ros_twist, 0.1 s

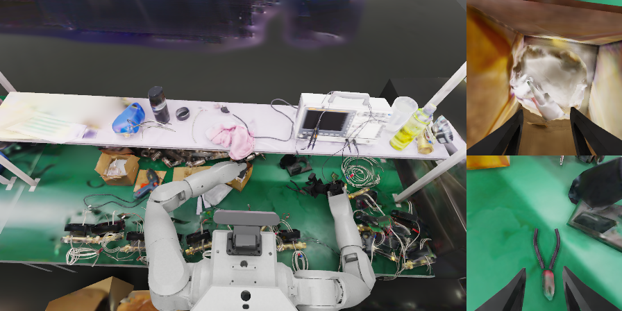R 620 -394 105, 46 58 -67, 79 -62 1, 40. L 684 24 119, 32 6 -95, -37 -91 -18, 50. Camera -96 46 1502, 55 0 -84, 4 -100 3

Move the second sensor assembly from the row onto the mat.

right_twist: {linear: {x: 0.000, y: 0.000, z: 0.000}, angular: {x: 0.00, y: 0.00, z: 0.00}}
right_gripper: {position: 0.041}
left_twist: {linear: {x: -0.037, y: 0.015, z: 0.083}, angular: {x: -0.15, y: -0.47, z: -0.12}}
left_gripper: {position: 0.053}
